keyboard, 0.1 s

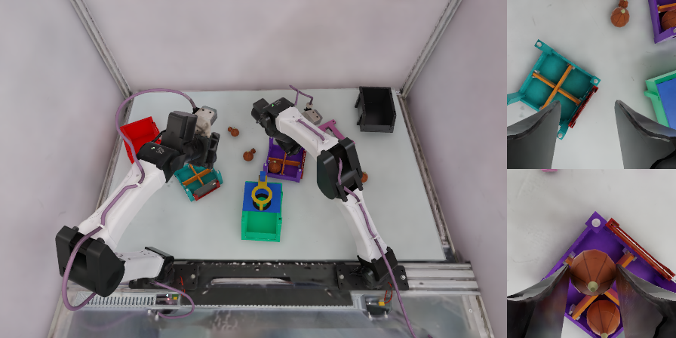R 113 888 600, 52 79 33, 50 3 -87, 44. L -161 759 489, 27 70 66, 92 0 -38, 51. Camera 968, -2 87 50, 100 3 0

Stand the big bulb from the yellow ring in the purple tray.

R> x44 L> x1
